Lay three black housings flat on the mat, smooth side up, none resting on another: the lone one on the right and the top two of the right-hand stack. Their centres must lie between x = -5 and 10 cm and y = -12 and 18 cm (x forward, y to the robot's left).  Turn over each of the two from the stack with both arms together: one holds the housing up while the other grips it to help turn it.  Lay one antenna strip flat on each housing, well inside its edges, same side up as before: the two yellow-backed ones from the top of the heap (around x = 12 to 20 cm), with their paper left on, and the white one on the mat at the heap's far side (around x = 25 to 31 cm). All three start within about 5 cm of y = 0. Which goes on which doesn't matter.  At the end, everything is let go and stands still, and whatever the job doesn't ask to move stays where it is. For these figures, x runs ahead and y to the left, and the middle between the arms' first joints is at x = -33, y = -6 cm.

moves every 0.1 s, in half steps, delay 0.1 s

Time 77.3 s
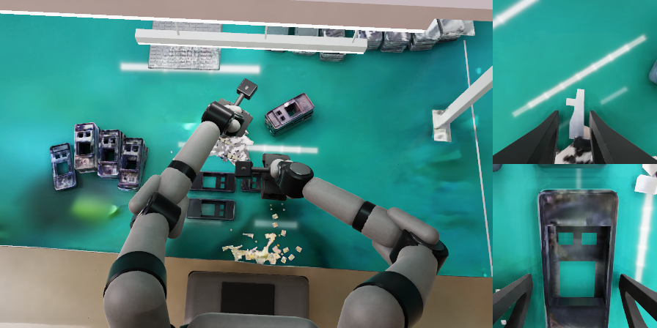C572 R514790331479598500506501600075e579706275 L495791380523590536583501445026e455712293

R504472502 L502506498500502500495
R508476502 L500506498498500500492
R520478501 L500504496498500500492
R524478495500502496500 L500504496500500500492
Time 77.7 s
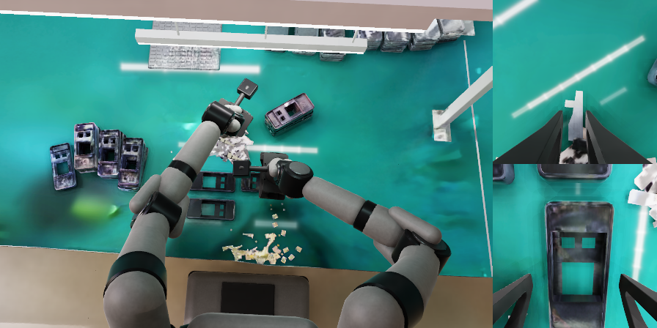C572 R513787331478597501504500600075e580705275 L496791380524590536583500444017e455712293

R528474495 L498504498500500500493
R528476495500502494500 L496506496498500500495
R522484495
R524488493
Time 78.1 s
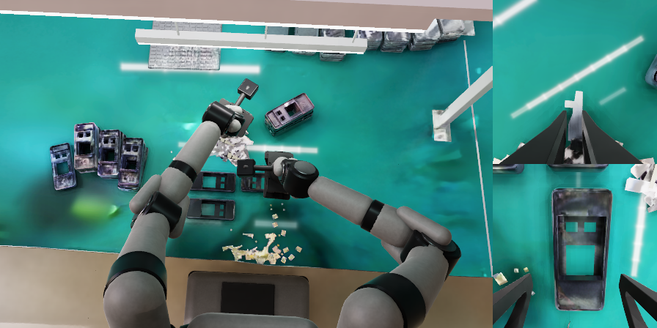C572 R516782330479598501505500600075e583702274 L496791380524590536583500444013e455712293

R529488488 L498502498500500500506
R537488488498502496500
R536486490500502494500
R534484490
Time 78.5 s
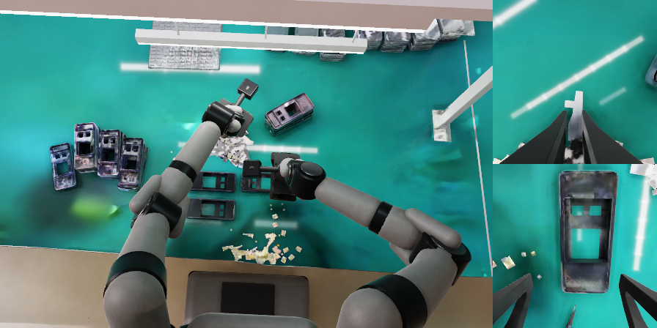C572 R520779328481598501505500600075e587699272 L496791380524590536583500444013e455712293

R533484488
R532488490
R530490492500500496500
R530486492
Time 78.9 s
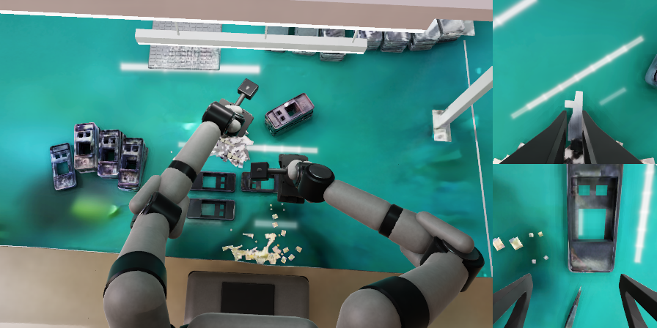C572 R525777326482598501506501600075e590695269 L496791380524590536583500444013e455712293

R531486488500500496500
R533488488
R531488486500500496500
R533486486
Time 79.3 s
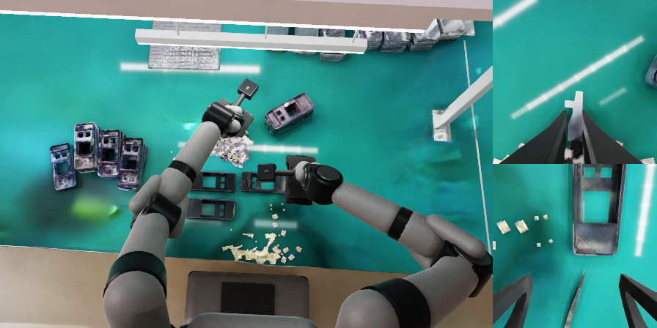C572 R529775325483599500505500600075e592692268 L496791380524590536583500444013e455712293

R531486488500500496500
R524490493
R524490491
R525488487500500496500
